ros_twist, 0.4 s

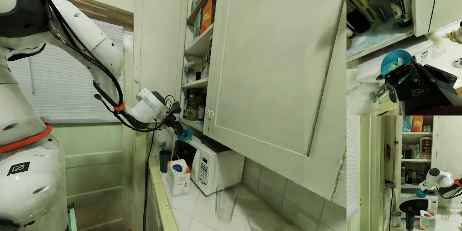R 563 -29 323, 66 -39 -64, -66 -70 -26, 5. Camera 54 -409 515, 71 69 -13, 70 -71 7

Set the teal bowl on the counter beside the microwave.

twist: {linear: {x: -0.005, y: -0.002, z: 0.000}, angular: {x: 0.00, y: 0.00, z: -0.02}}
gripper: {position: 0.000}
